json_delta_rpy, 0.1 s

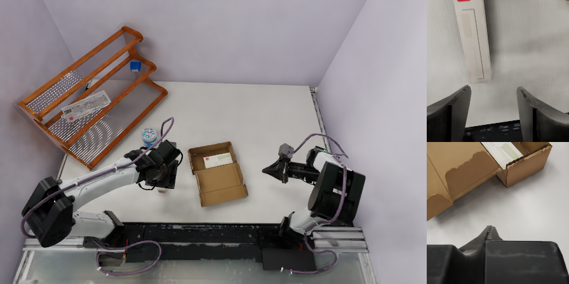R 233 -237 86, 30 91 -29, 95 -31 0, 0. L 178 139 70, 34 -11 -93, -15 -99 6, 52. Camera -184 1 969, 52 -4 -85, 0 -100 5

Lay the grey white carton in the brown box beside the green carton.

{"left": {"position": {"x": -0.7, "y": -0.7, "z": 0.2}, "rotation": {"roll": 0.0, "pitch": 0.0, "yaw": -0.3}}}
